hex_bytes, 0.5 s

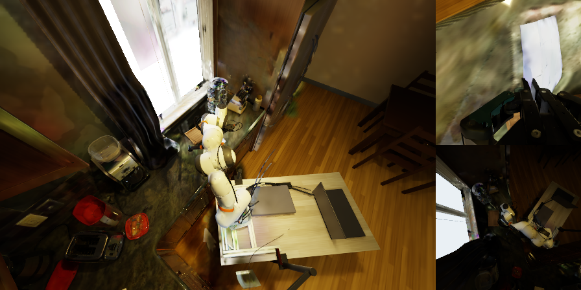R 23 1140 851, -1 100 1, -86 0 -52, 9. Camera 1267, 0 84 54, 100 0 0

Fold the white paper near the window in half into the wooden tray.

68E98D5EC7FD7F5BADFFF
